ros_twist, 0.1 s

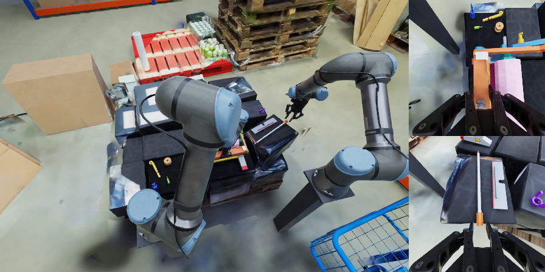R 582 -566 40, -19 45 -87, 91 41 1, 34. L 311 30 185, 1 26 -97, 100 0 1, 37. Camera -264 245 1146, 59 -12 -79, -22 -98 -1

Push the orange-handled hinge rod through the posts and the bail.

right_twist: {linear: {x: -0.003, y: 0.006, z: -0.017}, angular: {x: 0.00, y: 0.00, z: 0.00}}
right_gripper: {position: 0.035}
left_twist: {linear: {x: 0.000, y: 0.000, z: 0.000}, angular: {x: 0.00, y: 0.00, z: 0.00}}
left_gripper: {position: 0.000}
